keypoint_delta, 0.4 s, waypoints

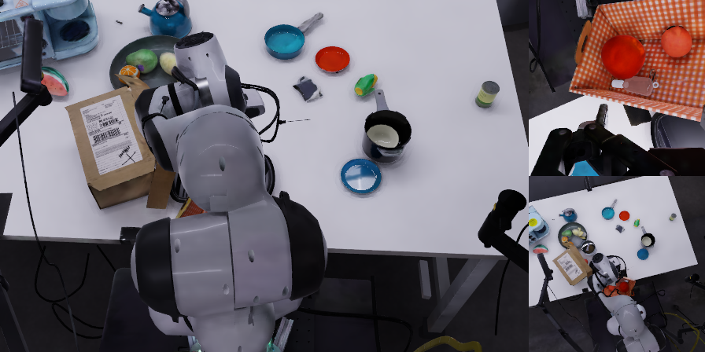R -54 1089 642, 20 94 -28, -85 31 44, 88. Camera 1293, 0 86 52, 100 0 0

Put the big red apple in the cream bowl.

R512548456519487505521499477
